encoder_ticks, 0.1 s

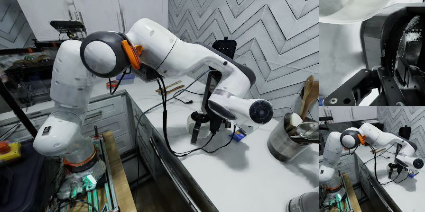R joints -16 27 -11 -98 67 118 -27, 701 -147 68, 47 61 -64, 39 51 77, 24. Camera 151 -486 519, 36 73 -57, 89 -46 -2
1865,2359,1926,929,2812,3394,1741,24

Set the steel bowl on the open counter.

1867,2349,1925,917,2811,3398,1740,24
